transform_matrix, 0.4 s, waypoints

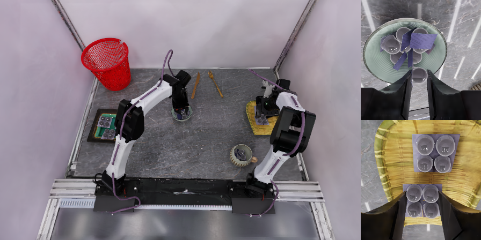R 370 -408 52, 37 6 -93, 2 -100 -5, 50. L 376 -1 74, 15 -20 -97, 6 -97 22, 22. Camera -170 -23 956, 49 4 -87, 2 -100 -4
right matrix: 0.928 0.022 0.372 0.370 0.000 -0.998 0.058 -0.408 0.373 -0.054 -0.926 0.052; gripper: 0.050
left matrix: 0.987 0.056 0.149 0.376 0.086 -0.975 -0.205 -0.001 0.133 0.215 -0.967 0.074; gripper: 0.022

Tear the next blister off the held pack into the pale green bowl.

right matrix: 0.951 0.002 0.308 0.356 0.001 -1.000 0.005 -0.423 0.308 -0.004 -0.951 0.035; gripper: 0.043
left matrix: 0.988 0.060 0.141 0.376 0.089 -0.975 -0.206 -0.002 0.125 0.216 -0.968 0.072; gripper: 0.017
